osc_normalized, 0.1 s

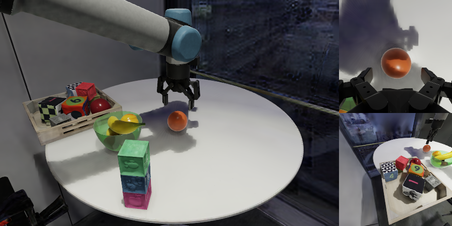R 701 10 98, 0 0 -100, 34 -94 0, 85. Camera 184 -479 461, 61 63 -48, 71 -70 -1

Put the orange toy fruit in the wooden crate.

[0.000, 0.000, 0.000, 0.000, 0.000, 0.000, -0.99]
